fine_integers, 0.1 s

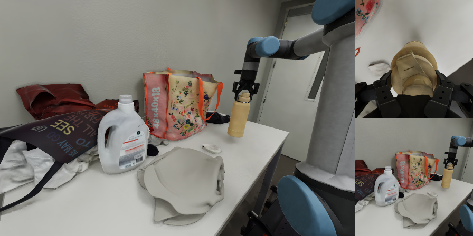R 513 -285 280, 1 0 -100, -55 -83 0, 65. Camera 116 493 400, 74 -59 -31, -60 -80 7
51305,-28537,28045,-30057,9080,-81,6501

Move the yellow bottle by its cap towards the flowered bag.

52739,-31569,26545,-29327,11160,32,2515
